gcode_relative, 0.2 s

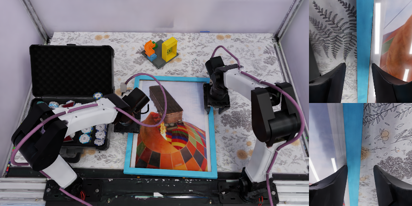R 317 -217 30, 18 -3 -98, 1 -100 3, 44. L 225 122 32, 34 3 -94, -4 -100 -4, 43. Camera -186 -5 929, 51 3 -86, 2 -100 -2

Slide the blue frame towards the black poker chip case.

T1 G91 G1 X-2.2 Y-0.5 Z18.4 A0.0 B0.4 C0.0 S44.6
T2 G91 G1 X-0.1 Y0.1 Z20.5 A0.0 B-0.1 C0.0 S43.7
